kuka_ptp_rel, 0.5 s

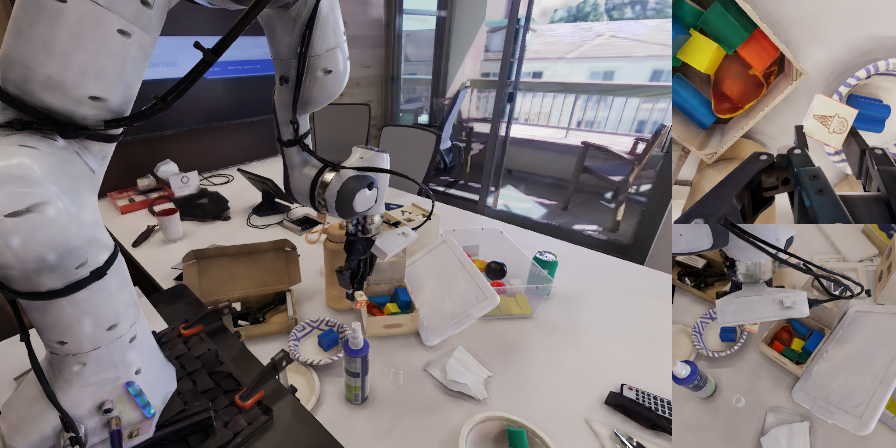R joints -17 32 11 -132 -12 157 -93, 479 -19 122, -10 3 -99, -99 -12 10, 32. Camera -17 -483 632, 62 65 -43, 71 -70 -3

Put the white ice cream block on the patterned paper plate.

PTP_REL {A1 7.53, A2 -1.16, A3 -5.73, A4 -9.00, A5 -6.65, A6 8.78, A7 4.58}
GRIP(20.0)
